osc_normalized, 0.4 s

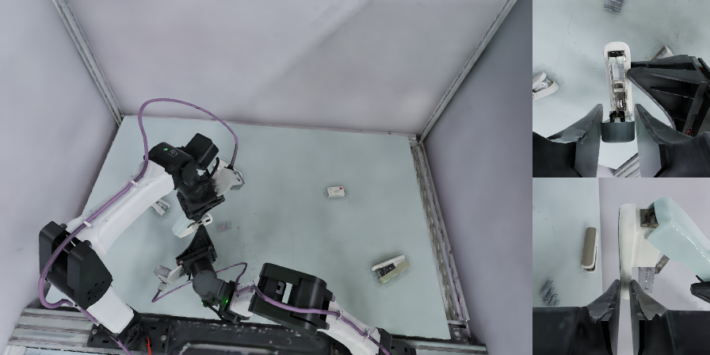R 265 162 102, 85 52 -2, 2 1 100, 9. L 287 164 174, 13 -17 -98, -85 -52 -2, 28. Camera -84 -28 938, 54 2 -84, 7 -100 2

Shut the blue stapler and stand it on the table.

[-0.005, 0.004, -0.002, 0.000, 0.000, 0.000, 1.00, 0.011, -0.027, -0.095, 0.009, 0.002, 0.001, 0.45]
